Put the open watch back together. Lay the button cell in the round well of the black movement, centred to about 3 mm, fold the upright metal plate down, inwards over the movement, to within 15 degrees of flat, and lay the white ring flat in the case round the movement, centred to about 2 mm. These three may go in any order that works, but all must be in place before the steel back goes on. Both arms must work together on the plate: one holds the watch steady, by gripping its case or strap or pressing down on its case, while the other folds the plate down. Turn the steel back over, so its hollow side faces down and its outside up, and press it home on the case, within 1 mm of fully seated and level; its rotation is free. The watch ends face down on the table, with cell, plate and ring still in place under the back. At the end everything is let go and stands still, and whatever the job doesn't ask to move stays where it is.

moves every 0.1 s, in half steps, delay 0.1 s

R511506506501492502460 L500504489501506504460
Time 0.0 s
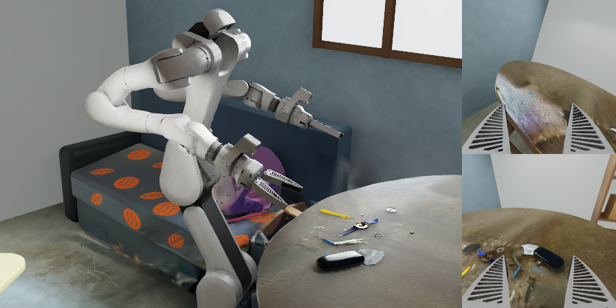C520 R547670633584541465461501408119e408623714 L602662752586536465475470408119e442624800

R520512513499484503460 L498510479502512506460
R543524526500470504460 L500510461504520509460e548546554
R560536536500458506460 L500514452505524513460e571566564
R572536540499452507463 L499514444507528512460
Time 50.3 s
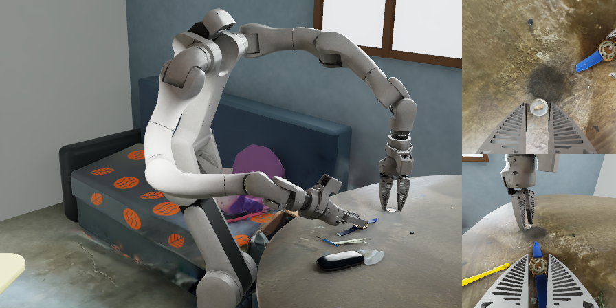C520 R603704669577546544548503412035e455663656 L633711697500600503400500496043e581577740

L497502499500500500495
L500502500500500500495
L500500500500500500495
L499500498500500500495
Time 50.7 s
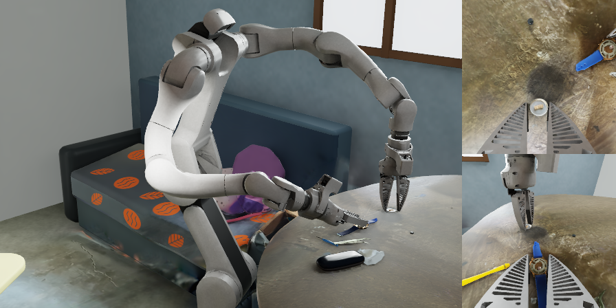C520 R603704669577546544548503412035e455663656 L633711697500600503400500496036e581577740

L497500499500500500495
L498502501500500500495
L500500500501500502495
L500500500501500502495
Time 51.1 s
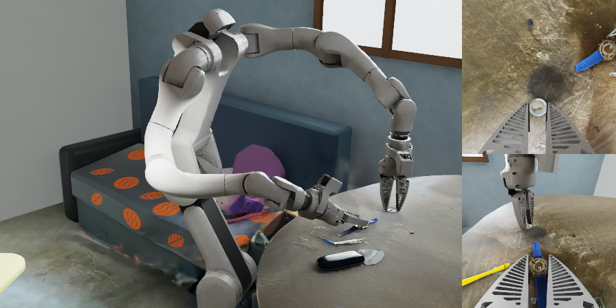C520 R603704669577546544548503412035e455663656 L633711697500600503400500496033e581577740

L500502500500500500508
hold
hold
hold
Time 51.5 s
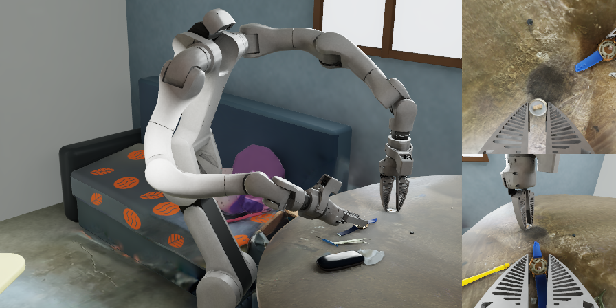C520 R603704669577546544548503412035e455663656 L633711697500600503400500496033e581577740

hold
L500494500
L500488500
R500496500 L490484502496496506500
R500492500 L480482504492490512500
R501486497 L463472504484482526500
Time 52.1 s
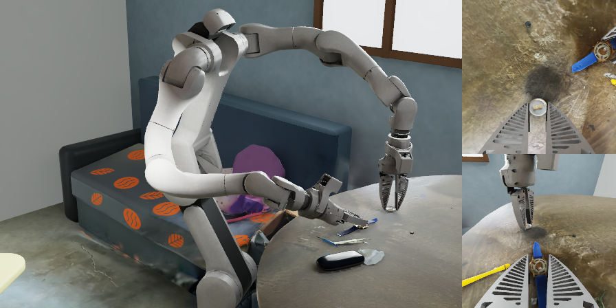C520 R603703669577546544548502412035e455663656 L631709697497600501400497495033e582576742

R500482500 L448464506477476535500
R492482507495496493512 L446458505473474539500
R484484515491494489512 L442456506470472542500
R469478530481486475507 L440456507470470542500
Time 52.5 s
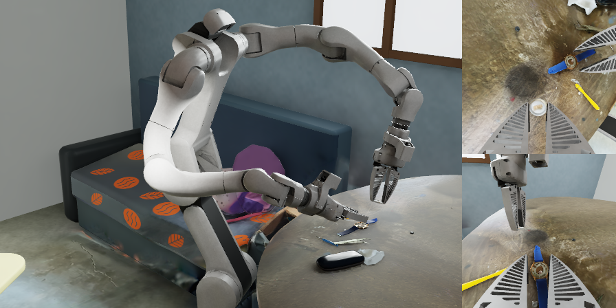C520 R602700670578545544549500413042e453662656 L619702696473595482406470481033e587574754

R457468543475480465500 L438460508470472544500
R444462548480476467500 L438460508470472544500
R440458548488472470500 L438460508470470544500e512536599
R439452542506466483500 L437460510470472544500e507544603
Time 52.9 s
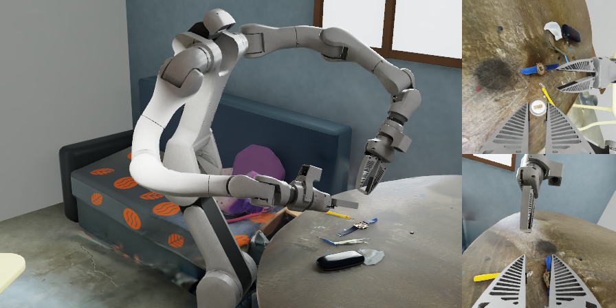C520 R594692678580533550558476422046e443659656 L606691695453576455425438475033e591577771

R438448534522462495500 L432466519471470546500
R443436525530460501500 L431466515472470548500
R447432519535460501500 L436464513471472546500
R452434515532462500500 L437462510470472544500
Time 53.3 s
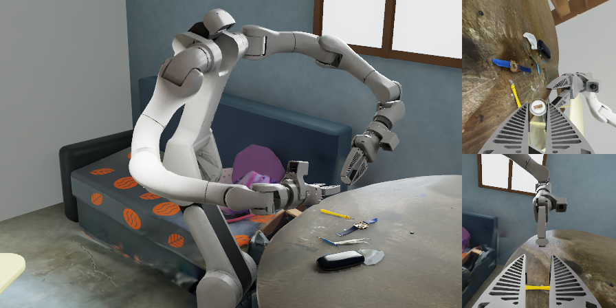C520 R579681686563519575578487438046e445658649 L592681696444546431455413479033e590586791

R454438521530462501500e556492452 L438464512470472544500
R474452526524472501500e544488454 L441466513472472542500
R491470521513482499500 L444468510475474540500e462556571
R505484528506490498500 L459480510482482529500
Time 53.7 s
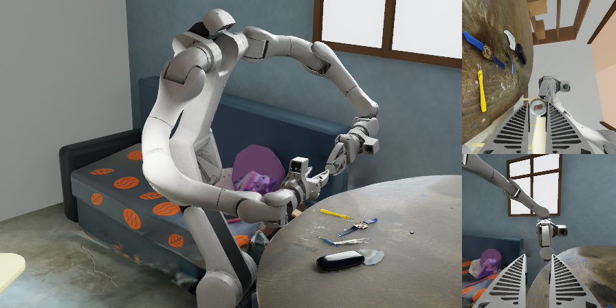C520 R571671691544503590590500456046e454657642 L580671696450513414486401493033e585595805

R517492532e511492480 L468498513489488522500
R515498526e504486473 L487496505494492511500
R509494511 L497500503
R505494507 L503502503
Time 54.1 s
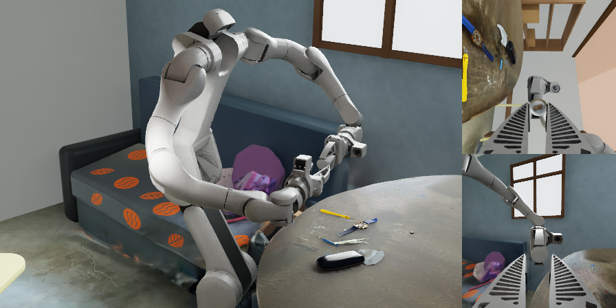C520 R573670697541501591591501459046e456656639 L575669697456501410499400499033e581601812

R501496504 L503502503
R501498504 L505502502
R501498504
hold
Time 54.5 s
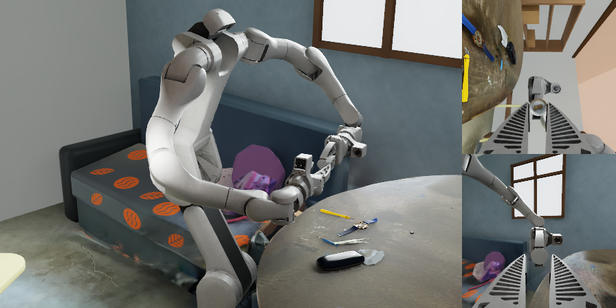C520 R573669697541501591591500459046e456656639 L575669697456501410499400500033e581601812

hold
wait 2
R501500504
R505498507
R505498507
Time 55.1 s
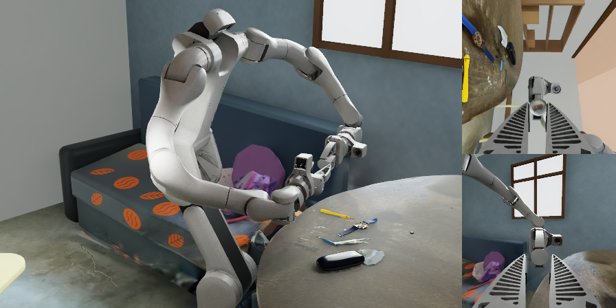C520 R574669698541501591591500459046e457655639 L575669697456501410499400500033e581601812

R502500506e501486476
R503502507e500482472
R506496498
R504494500
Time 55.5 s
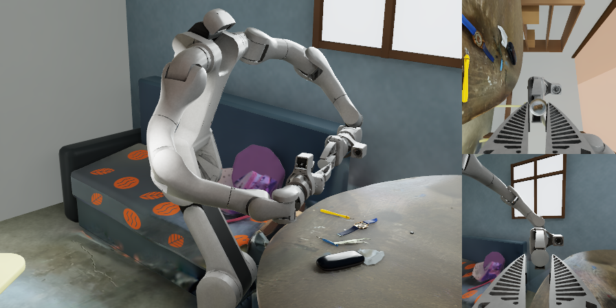C520 R574669699541501591591500459046e457654636 L575669697456501410499400500033e581601812

R503496501501500502495
R501498502501500502495
R500500500501500502494
R500500500501500502494
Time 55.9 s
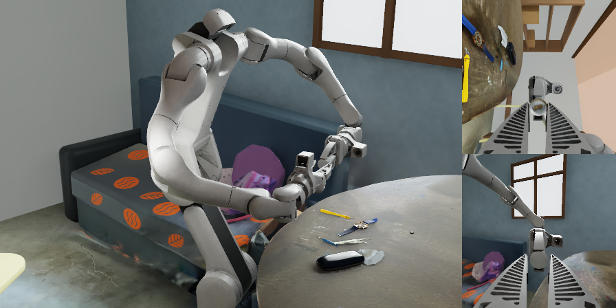C520 R575668699541501591591500459040e457654635 L575669697456501410499400500033e581601812

R500500500501500502494
R500500500500500500494
R500500500500500500494
R500500500500500500494
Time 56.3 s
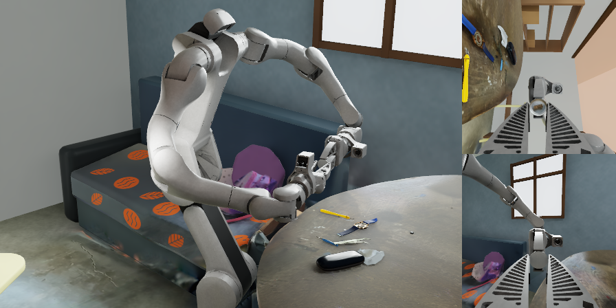C520 R575668699541501591591500459033e457654635 L575669697456501410499400500033e581601812

R500500500500500500495
R500500500500500500495
R500500500500500500507
hold
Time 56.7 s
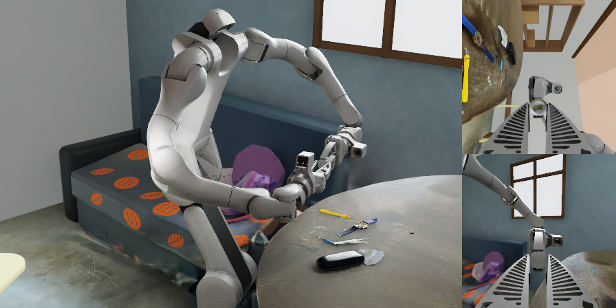C520 R575668699541501591591500459033e457654635 L575669697456501410499400500033e581601812

hold
hold
L500500500500500500514
L500500500500500500512
L500500500500500500506
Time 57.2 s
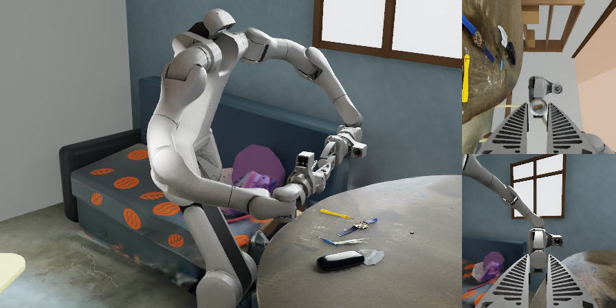C520 R575668699541501591591500459033e457654635 L575669697456501410499400500040e581601812

hold
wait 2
R499500496 L502500506
R497500493 L504500511
R494500485 L510500524
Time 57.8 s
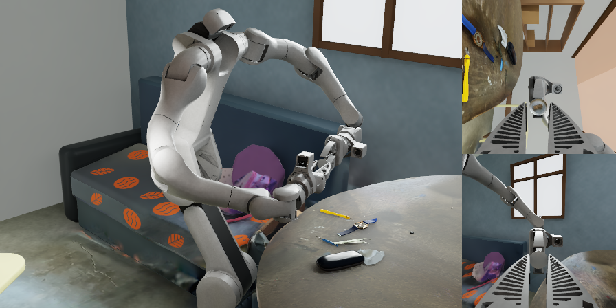C520 R575668699541501591591500459033e457653635 L576669698456501410499400500043e581601812

R490500476 L513500533
R498504479496500501500e496478469 L517500536
R505510485491500504500e500472463 L519498536
R517514478478500505500 L513498527e492506512
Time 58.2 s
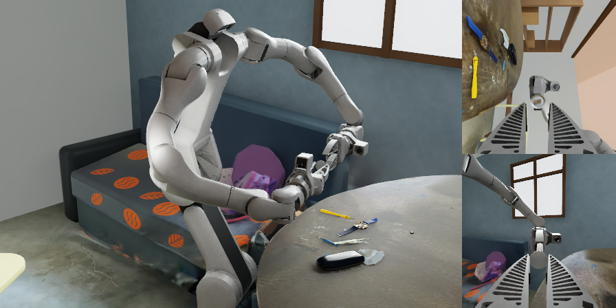C520 R574669697540503591591501460033e457651632 L578669704456500410499400500043e581601813

R520520479471500509500 L509498518e490508513
R524526475466500512500 L497506514
R527526470464500512500 L496504506
R529524469464500512500
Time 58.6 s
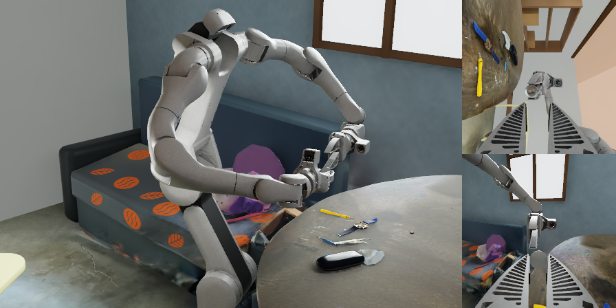C520 R578674693539524589591500460033e459644624 L580669707456501410498400500043e579601815

R527526472462498513500
R527524472462498513500
R533520469464500512500
R533520469464500512500
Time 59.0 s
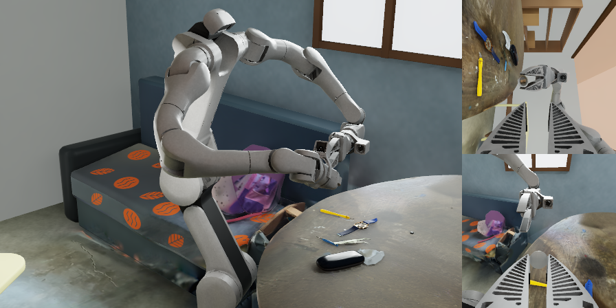C520 R582680688534550580592500461033e467639618 L580669708456501410499400500043e579601815

R533516469465500510500
R534512471465500510500
R534514473466498512500
R537510474465498510500 Le494510507
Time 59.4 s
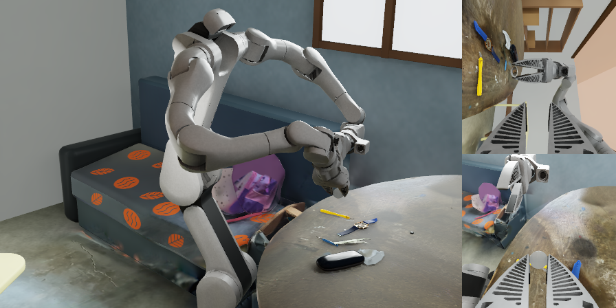C520 R587687683527572564592499462033e480635615 L580669708456501410499400500043e579601815

R541508473465500510500e587466497 Le492510507
R539508474465500510500e590458498 L493512505
R546502464464500508500
R544504469465500510500 L506496498
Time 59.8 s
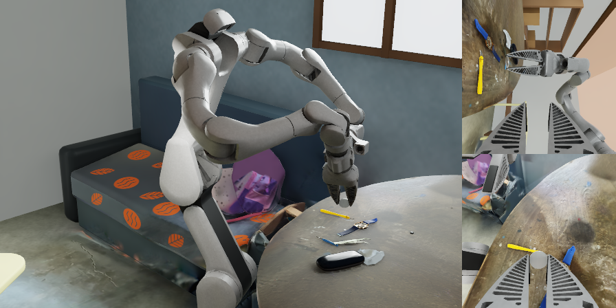C520 R591693678518588544593499463033e497630616 L579669708456501410500400500043e579602816

R542506475465500510500 L504498499
R542506475465500510500e593438523
R542506475467498509500e591432528
R548498474469498504500
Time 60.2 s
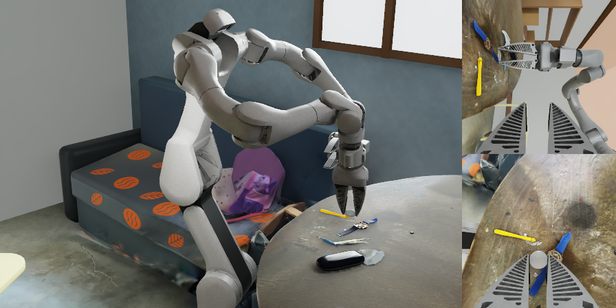C520 R596699672508597521593500464033e515622621 L580669708456500410499400500043e579602816

R538504482474500504500
R523512493486500503500
R517514500494500500500e524476512
R508516499e513474501 Le494508507
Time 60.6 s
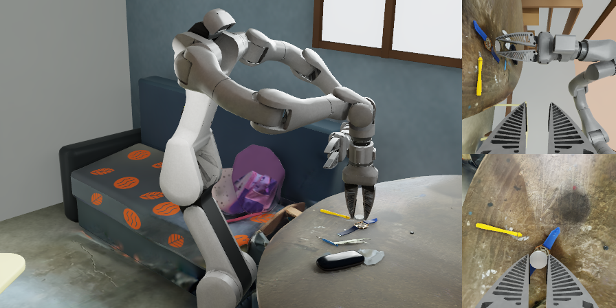C520 R601702669504600507593499464033e525615627 L580669708456501410499400500043e578603816

R516498498 Le492510507
R508498499 L495506504
hold
L504496499
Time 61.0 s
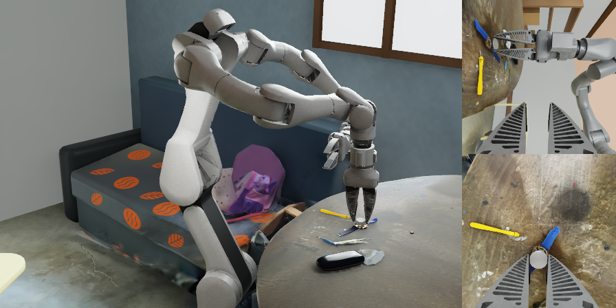C520 R602703669504600505593498464033e527613627 L580669708456501410499400500043e578604816

L504496499
hold
hold
hold
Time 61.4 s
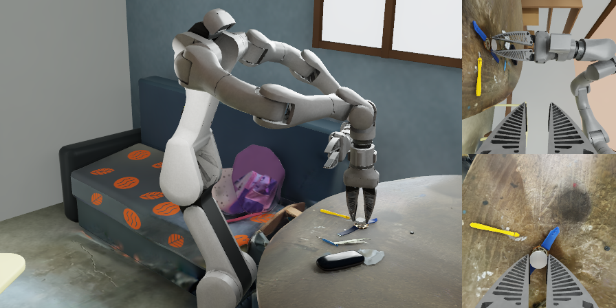C520 R602703669504600506593498464033e527613627 L580669708456500410499400500043e578604817

hold
R503506501
R503510501
R501512502
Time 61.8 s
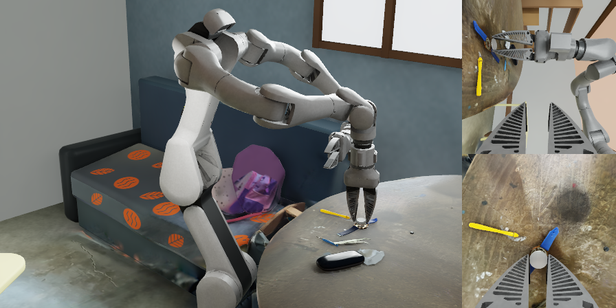C520 R603704669505600505593497465033e527613627 L580669708456501410499400500043e578604817

R497514503e504488500
R497512503e506484498
R510498498
R506500500
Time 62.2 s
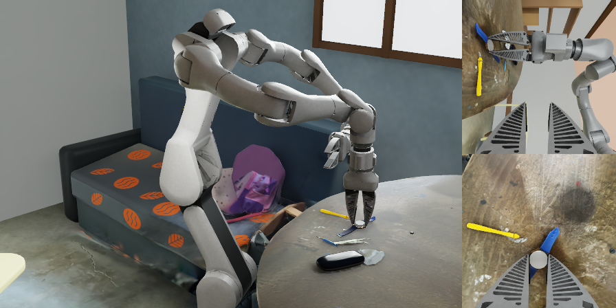C520 R602706669504600506593498465033e528612627 L580669708456501410499400500043e578604817

R503504501
R500504500
R498504501
R498504501e504490499
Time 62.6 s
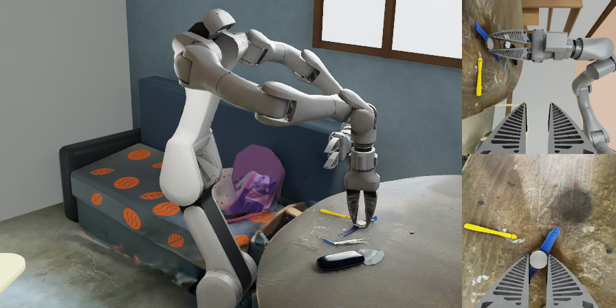C520 R603706669505600506593498465033e528611627 L580669708456501410499400500043e578604817

R498504501e504490499
R504498499500500500514
R500498500500500500508
hold
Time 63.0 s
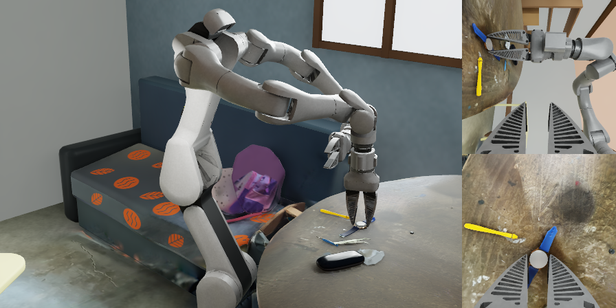C520 R602707669504600506593498465040e528610627 L580669708456501410499400500043e578604817

R502496499
R502492499
R498492501
R496492500
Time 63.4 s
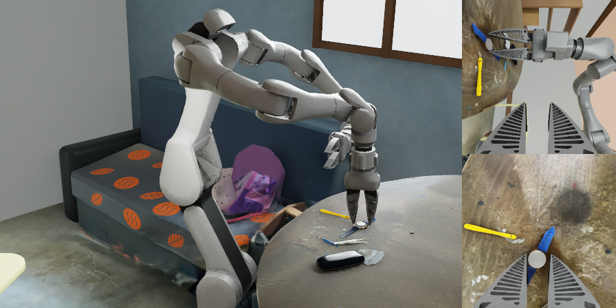C520 R603706669505600506594497465041e528610627 L580669708456501410499400500043e578604817

R496494500e505480496
R495496498e503482497
R506492498
hold
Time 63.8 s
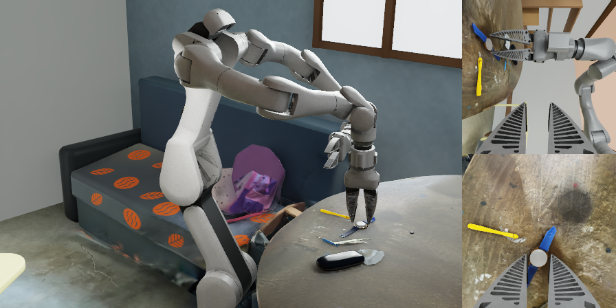C520 R603705669504600506593498465041e529607626 L580669708456501410499400500043e578604817

hold
hold
hold
hold
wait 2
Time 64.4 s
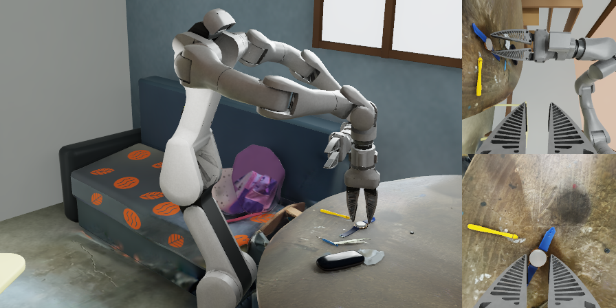C520 R603704670504600506593498465041e529607626 L580669708456501410499400500043e578604817

R497504499500500500477
R497504497501500502477
R495504498501500502492
hold
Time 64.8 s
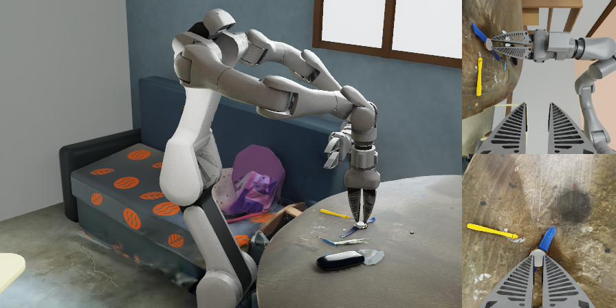C520 R603705669504600506594498465016e529607626 L580669708456501410499400500043e578604817

R498504501
R498506501
R498508501
R496510501
R494508502
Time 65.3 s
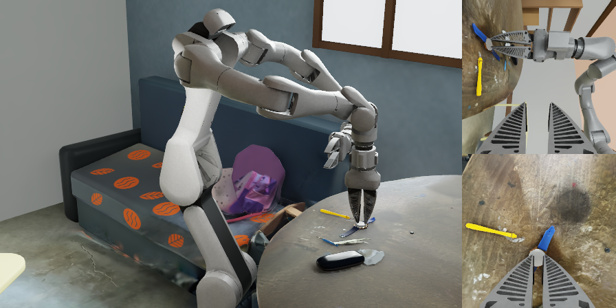C520 R603705669504600506593498465016e529607626 L580669708456501410499400500043e578604817

R496508501
R496506501
R496506501
R496506501
R496506501
R497504499
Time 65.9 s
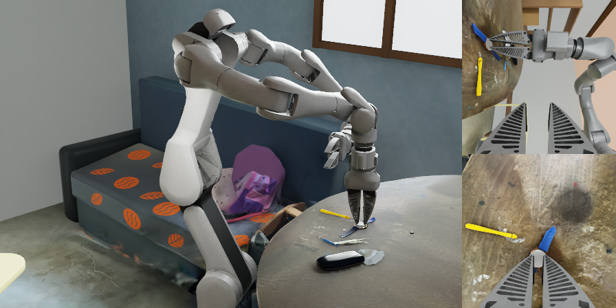C520 R603706669504600506593498465016e529608627 L580669708456501410499400500043e578604817

R497502499
R498496501
R500492500
R499486498
R501478497
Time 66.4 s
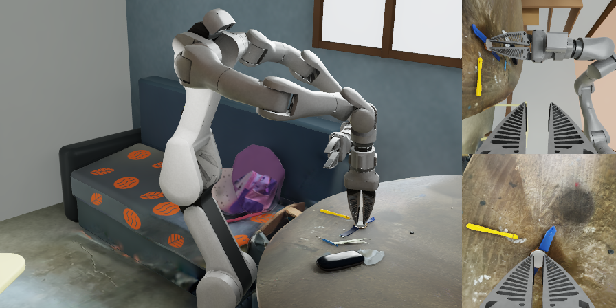C520 R602706670504600506594499465016e529607627 L580669708456501410499400500043e578604817

R501462497
R501448497
R505442496
R507440497
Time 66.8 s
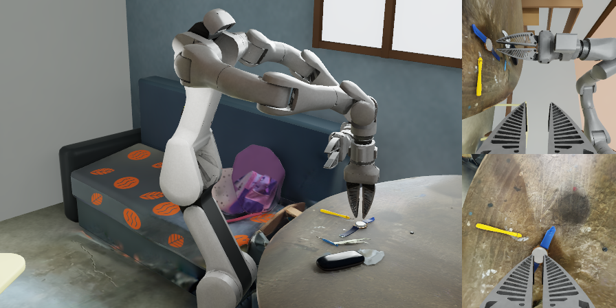C520 R602699670503600506594499465016e529604626 L580669708456501410499400500043e578604817

R506452500
R506464500e504464494
R504478500e502472495
R510484498
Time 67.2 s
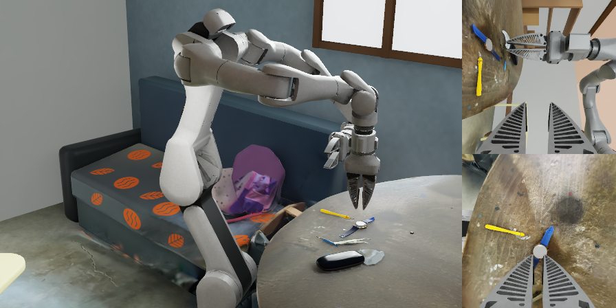C520 R602693670503600506593499465016e530599625 L580669708456501410499400500043e578604817

R504492500
R502494499
R502494499
R503494501
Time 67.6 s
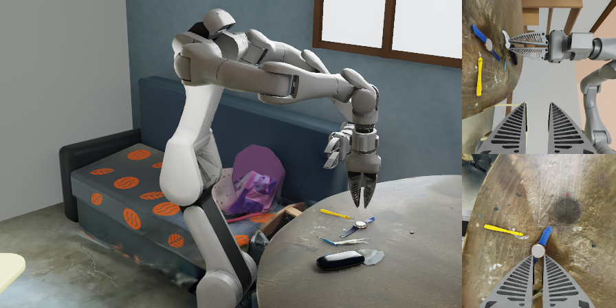C520 R602692669504600506593499465016e530597625 L580669708456501410499400500043e578604817

hold
hold
hold
hold
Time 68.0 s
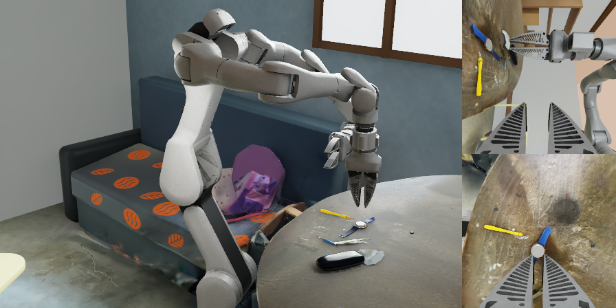C520 R602691669504600506593498465016e530597625 L580669708456501410499400500043e578604817

hold
hold
hold
hold
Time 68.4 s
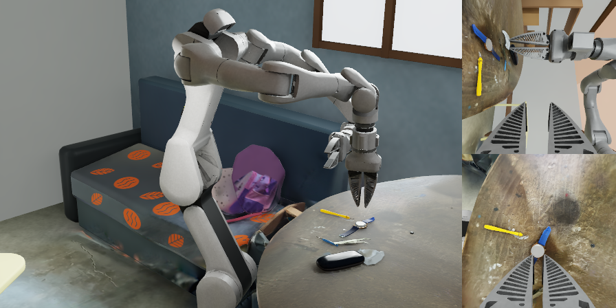C520 R602691669504600506593498465016e530597625 L580669708456501410499400500043e578604817

hold
hold
hold
hold
